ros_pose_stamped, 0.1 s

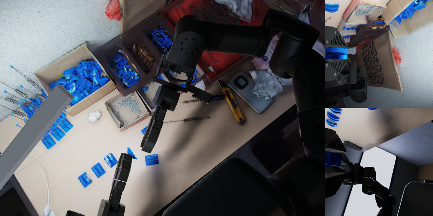R 258 6 178, -46 85 -26, -34 10 93, 41. L 269 73 172, 61 -79 -6, -23 -25 94, 22. Camera 173 17 943, 18 -15 -97, -63 -78 0
right_pose: {position: {x: 0.2582, y: 0.0062, z: 0.1779}, orientation: {x: 0.291, y: -0.739, z: -0.604, w: 0.073}}
right_gripper: {position: 0.0406}
left_pose: {position: {x: 0.2685, y: 0.0726, z: 0.1716}, orientation: {x: 0.719, y: 0.115, z: 0.326, w: 0.603}}
left_gripper: {position: 0.0221}

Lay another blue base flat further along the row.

right_pose: {position: {x: 0.2524, y: -0.0086, z: 0.1548}, orientation: {x: 0.348, y: -0.792, z: -0.498, w: 0.060}}
right_gripper: {position: 0.0418}
left_pose: {position: {x: 0.2774, y: 0.0744, z: 0.1506}, orientation: {x: 0.795, y: 0.092, z: 0.339, w: 0.495}}
left_gripper: {position: 0.0119}
